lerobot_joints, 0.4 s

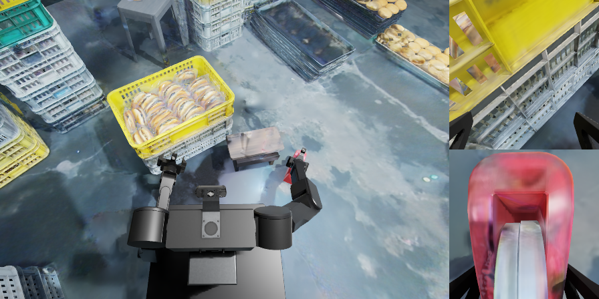R joints -27 34 33 -42 -57 -17 32, 472 -500 85, 41 -24 -88, -45 -89 4, 74. L joints -5 -12 -4 106 -6 -3 -33, 438 229 292, 93 0 -37, -13 -94 -32, 99. Camera -126 -44 1445, 46 0 -89, -1 -100 0
{"right_j1.pos": -26.6, "right_j2.pos": 34.4, "right_j3.pos": 32.8, "right_j4.pos": -42.2, "right_j5.pos": -56.8, "right_j6.pos": -17.1, "right_j7.pos": 32.1, "right_grip.pos": 74, "left_j1.pos": -4.7, "left_j2.pos": -12.2, "left_j3.pos": -4.1, "left_j4.pos": 106.2, "left_j5.pos": -5.9, "left_j6.pos": -3.5, "left_j7.pos": -32.7, "left_grip.pos": 99}

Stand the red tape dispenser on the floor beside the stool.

{"right_j1.pos": -28.1, "right_j2.pos": 34.6, "right_j3.pos": 32.2, "right_j4.pos": -44.0, "right_j5.pos": -56.7, "right_j6.pos": -17.3, "right_j7.pos": 31.9, "right_grip.pos": 65, "left_j1.pos": -4.7, "left_j2.pos": -12.2, "left_j3.pos": -4.1, "left_j4.pos": 106.2, "left_j5.pos": -5.9, "left_j6.pos": -3.5, "left_j7.pos": -32.7, "left_grip.pos": 99}
